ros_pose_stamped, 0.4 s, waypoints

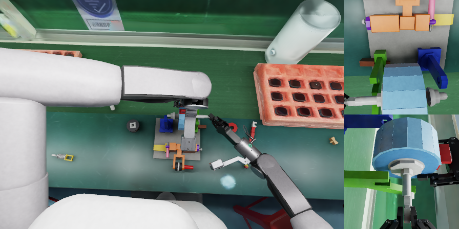R 373 -177 165, 72 70 0, 0 0 100, 10. L 403 -75 202, 27 1 -96, 1 100 1, 52. Camera 142 -32 841, 33 1 -94, 4 -100 0
right_pose: {position: {x: 0.3733, y: -0.1773, z: 0.1648}, orientation: {x: 0.275, y: 0.652, z: 0.651, w: 0.275}}
right_gripper: {position: 0.0098}
left_pose: {position: {x: 0.4033, y: -0.0753, z: 0.2017}, orientation: {x: 0.005, y: 0.991, z: 0.004, w: 0.134}}
left_gripper: {position: 0.0521}

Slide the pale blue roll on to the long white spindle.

right_pose: {position: {x: 0.3711, y: -0.1775, z: 0.1564}, orientation: {x: 0.274, y: 0.652, z: 0.653, w: 0.271}}
right_gripper: {position: 0.0000}
left_pose: {position: {x: 0.4019, y: -0.0765, z: 0.1943}, orientation: {x: 0.008, y: 0.991, z: -0.002, w: 0.134}}
left_gripper: {position: 0.0355}
